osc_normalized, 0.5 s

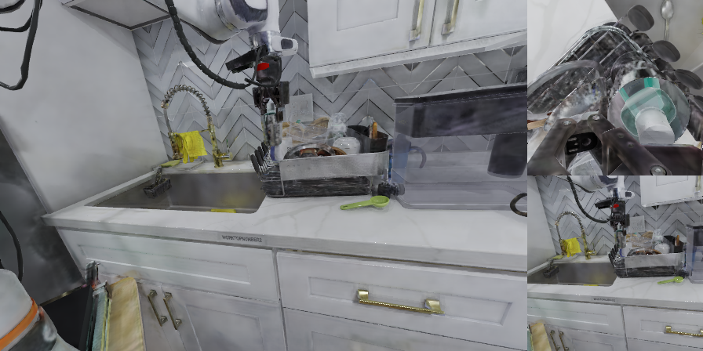R 621 92 236, 1 3 -100, -2 100 3, 70. Camera 238 -394 273, 53 78 -33, 80 -59 -12

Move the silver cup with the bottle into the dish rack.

[0.004, 0.002, -0.048, 0.003, 0.001, -0.002, 0.33]
